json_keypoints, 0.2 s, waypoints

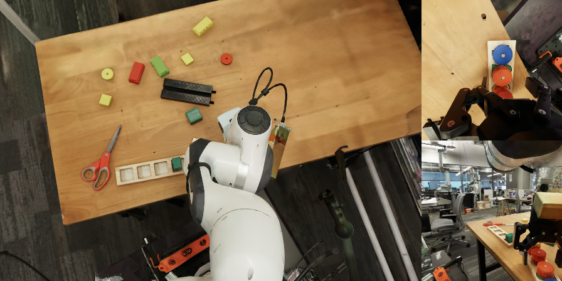R 290 -206 35, -2 4 -100, -71 70 5, 73. Camera 119 -40 1118, 23 -11 -97, -44 -90 0
{"arm": {"points": [292.7, -211.1, 154.7, 323.2, -238.6, 32.7, 257.0, -173.6, 36.9]}}

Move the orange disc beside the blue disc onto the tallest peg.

{"arm": {"points": [290.4, -215.9, 155.8, 323.5, -248.2, 35.8, 256.9, -183.8, 35.8]}}
